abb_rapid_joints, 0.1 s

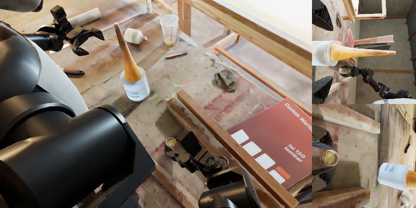R joints 25 -58 19 -106 -10 -11 39, 240 -164 37, 18 78 -59, 98 -18 7, 38. L joints -28 52 -49 -47 73 -36 -103, 376 295 205, 0 -100 0, -100 0 0, 92. Camera 22 -374 769, 37 41 -83, 59 -80 -13
T_ROB_R: MoveAbsJ [25.0,-57.8,18.7,-106.0,-10.1,-10.6,39.1], vmax, fine, tool0;
T_ROB_R: g_MoveTo 38.0;
T_ROB_L: MoveAbsJ [-27.7,51.7,-48.9,-46.5,73.0,-36.5,-103.4], vmax, fine, tool0;
T_ROB_L: g_MoveTo 92.0;

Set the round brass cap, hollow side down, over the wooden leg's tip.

T_ROB_R: MoveAbsJ [32.6,-61.6,13.8,-113.1,-5.9,-14.4,29.9], vmax, fine, tool0;
T_ROB_R: g_MoveTo 0.0;
T_ROB_L: g_MoveTo 92.4;
